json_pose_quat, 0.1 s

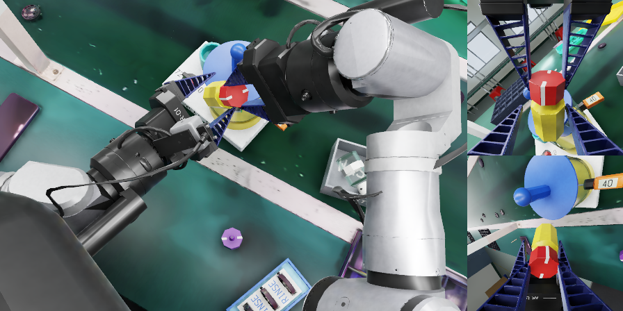R 389 156 267, -19 59 -79, 0 -80 -60, 38. L 382 185 234, 99 6 -14, -3 -81 -58, 63. Camera 188 -68 869, 21 24 -95, 75 -66 0
{"right": {"position": [0.389, 0.156, 0.267], "rotation": [0.314, -0.945, -0.029, 0.092], "gripper": 0.038}, "left": {"position": [0.382, 0.185, 0.234], "rotation": [0.222, -0.726, 0.211, -0.615], "gripper": 0.063}}

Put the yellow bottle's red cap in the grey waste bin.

{"right": {"rotation": [0.314, -0.944, -0.029, 0.092], "gripper": 0.026}, "left": {"position": [0.380, 0.186, 0.227], "rotation": [0.196, -0.648, 0.246, -0.693], "gripper": 0.064}}
